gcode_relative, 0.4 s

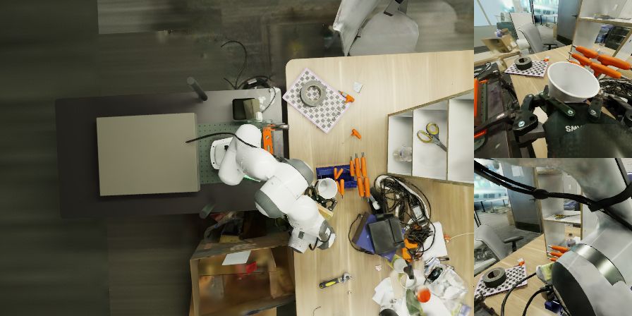R 391 -148 211, 46 77 -45, 86 -51 0, 80. Camera 44 -2 1996, -4 -1 -100, 100 -1 -4

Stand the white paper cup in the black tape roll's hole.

G91 G1 X-1.4 Y47.9 Z1.0 A0.3 B-0.1 C3.2 S79.8
